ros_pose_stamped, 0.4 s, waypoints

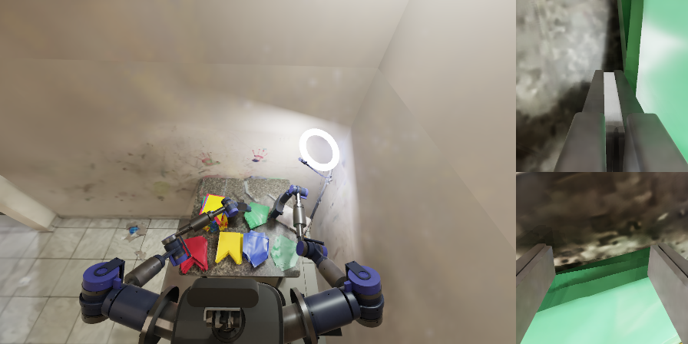R 586 -170 33, -10 38 -92, -93 29 22, 50. L 628 7 34, 31 -32 -90, -27 -93 24, 0. Camera -96 -66 1356, 63 -1 -78, 1 -100 2
right_pose: {position: {x: 0.5857, y: -0.1702, z: 0.0331}, orientation: {x: -0.565, y: 0.800, z: 0.189, w: 0.069}}
right_gripper: {position: 0.0499}
left_pose: {position: {x: 0.6277, y: 0.0068, z: 0.0343}, orientation: {x: 0.967, y: -0.111, z: 0.178, w: 0.144}}
left_gripper: {position: 0.0000}

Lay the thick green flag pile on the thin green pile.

right_pose: {position: {x: 0.5874, y: -0.1661, z: 0.0334}, orientation: {x: -0.570, y: 0.797, z: 0.189, w: 0.068}}
right_gripper: {position: 0.0498}
left_pose: {position: {x: 0.6267, y: 0.0043, z: 0.0329}, orientation: {x: 0.966, y: -0.111, z: 0.178, w: 0.149}}
